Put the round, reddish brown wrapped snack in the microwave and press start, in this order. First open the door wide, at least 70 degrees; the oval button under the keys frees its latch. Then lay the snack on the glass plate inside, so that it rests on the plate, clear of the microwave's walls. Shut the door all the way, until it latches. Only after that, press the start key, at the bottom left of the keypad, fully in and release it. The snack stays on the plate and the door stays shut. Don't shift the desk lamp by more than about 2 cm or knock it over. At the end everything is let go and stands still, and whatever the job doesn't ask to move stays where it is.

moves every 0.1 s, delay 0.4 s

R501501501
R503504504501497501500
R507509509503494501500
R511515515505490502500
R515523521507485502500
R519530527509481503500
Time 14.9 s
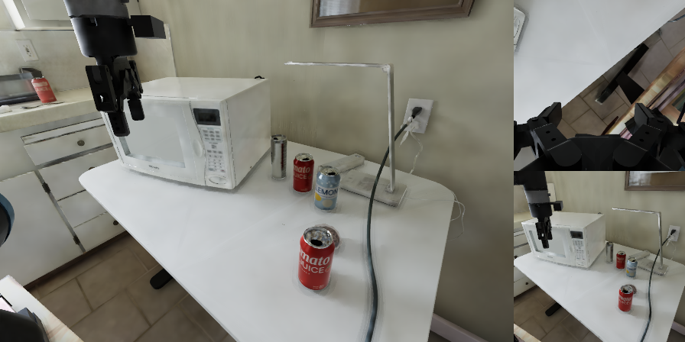C529 R445528347496600498515498401085

R522537532511477503500
R524543537514473503500
R526548540516470502500
R527552542518467501500
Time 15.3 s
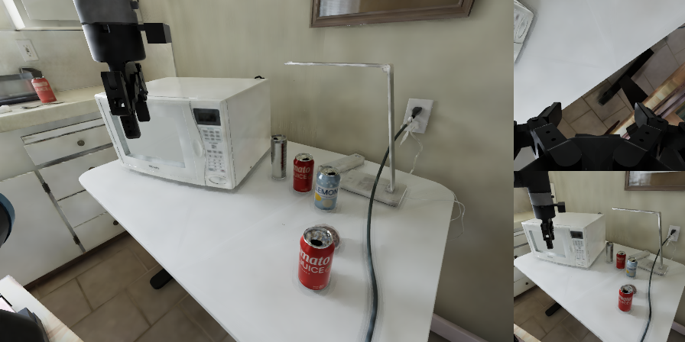C529 R448531351496600501523502403085

R527555543519465500500
R526558544521463499500
R524559543522461497500
R522560542523460495500
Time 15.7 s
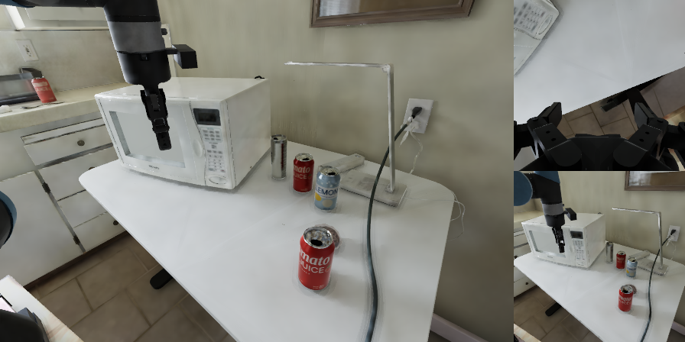C529 R454540359493599511543513410085

R519560540524460493500
R516559538525461491500
R513557536525461489500
R509554533525463487500
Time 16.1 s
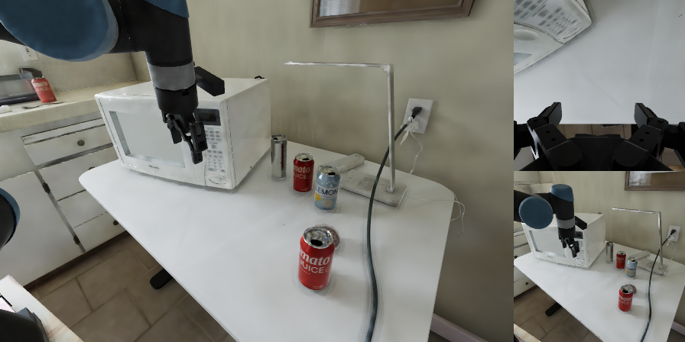C529 R461553370488596524567526431085

R506551530525464486500
R503547527525466485500
R500543523524468485500
R498538520523471484500
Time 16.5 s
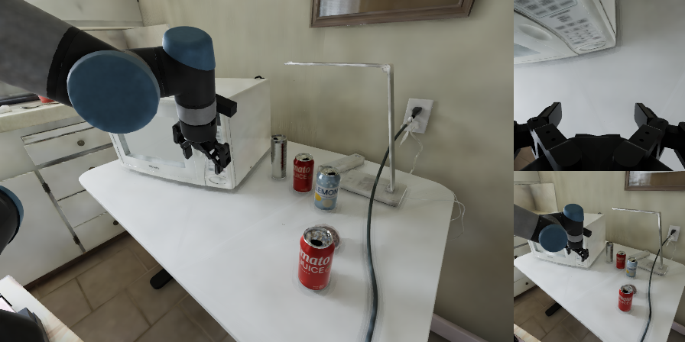C529 R466566380485591539588531463085

R496534517521474485500
R495529514519477485500
R494525511517480487500
R494520509514484488500
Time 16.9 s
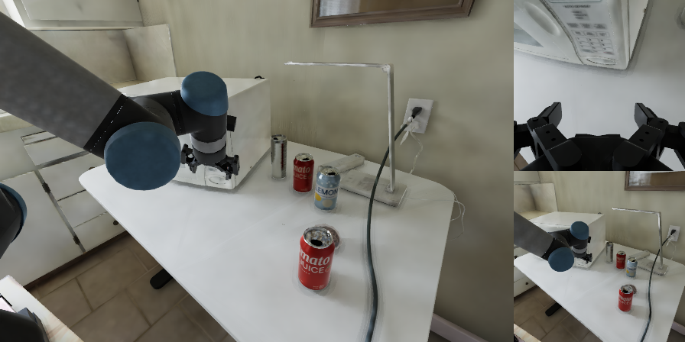C529 R467578387482583553597523496085

R494516507511487491500
R494512504508491493500
R495508502505494496500
R496506501503497498500
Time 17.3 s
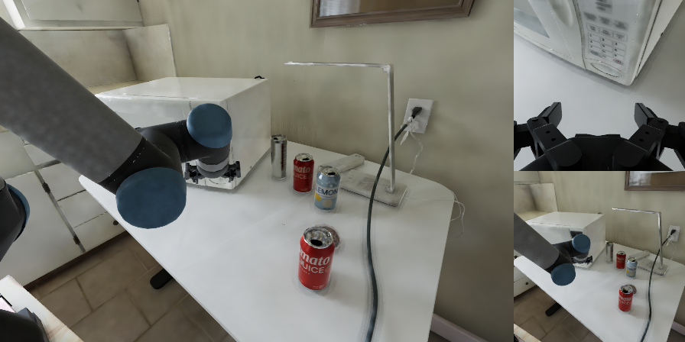C529 R467584391481576562598509519085

R497504500
R497503499
R498502499
R498502499
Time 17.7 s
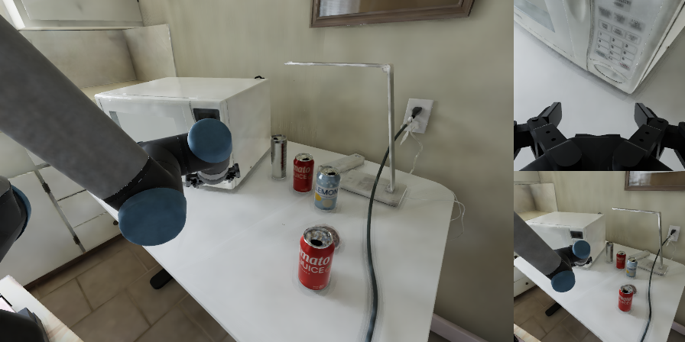C529 R466587392481573566596501528085

R498501499
hold
hold
hold
